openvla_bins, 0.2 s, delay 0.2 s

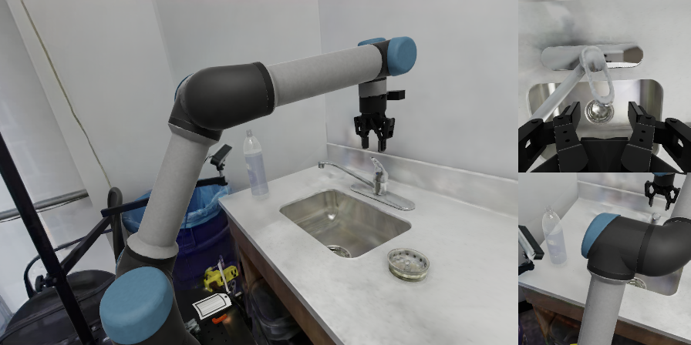R 361 -85 797, 16 93 33, 39 25 -89, 55. Camera 452, -16 -93 -33

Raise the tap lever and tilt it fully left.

130 136 132 128 128 128 165
